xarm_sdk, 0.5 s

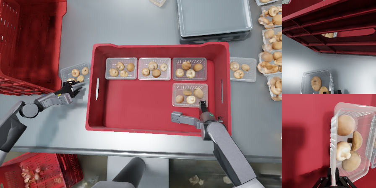R 404 -379 40, 47 -5 -88, 88 -2 47, 7. L 500 243 62, 56 -47 -68, -82 -24 -52, 25. Camera 304 -201 937, 17 12 -98, 2 -99 -12
right.set_servo_cartesian([404.1, -378.9, 40.2, 152.1, 1.9, 88.0])
right.set_gripper_position(88)
left.set_servo_cartesian([499.7, 243.3, 62.4, -142.8, -31.4, -95.1])
left.set_gripper_position(304)

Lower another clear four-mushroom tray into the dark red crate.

right.set_servo_cartesian([414.9, -378.4, 30.9, 152.0, 1.8, 88.0])
right.set_gripper_position(53)
left.set_servo_cartesian([527.4, 219.2, 30.0, -142.4, -31.5, -95.0])
left.set_gripper_position(312)
